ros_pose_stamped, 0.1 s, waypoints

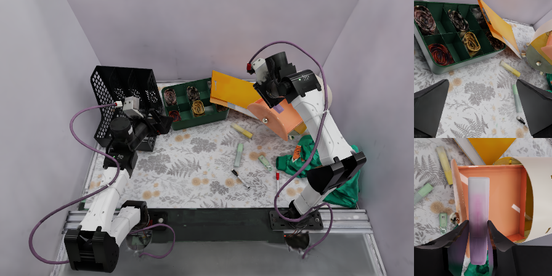R 370 -193 306, 62 9 -78, 54 -77 34, 24. L 320 211 258, 90 -39 -18, -26 -83 49, 90. Camera -185 24 955, 52 2 -86, 0 -100 -2
right_pose: {position: {x: 0.3704, y: -0.1934, z: 0.3058}, orientation: {x: 0.883, y: 0.330, z: 0.326, w: 0.070}}
right_gripper: {position: 0.0236}
left_pose: {position: {x: 0.3196, y: 0.2111, z: 0.2579}, orientation: {x: 0.768, y: 0.045, z: 0.570, w: 0.289}}
left_gripper: {position: 0.0899}

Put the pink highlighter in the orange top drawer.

right_pose: {position: {x: 0.3926, y: -0.2198, z: 0.3024}, orientation: {x: 0.858, y: 0.371, z: 0.350, w: 0.062}}
right_gripper: {position: 0.0000}
left_pose: {position: {x: 0.3197, y: 0.2110, z: 0.2581}, orientation: {x: 0.768, y: 0.044, z: 0.570, w: 0.289}}
left_gripper: {position: 0.0900}
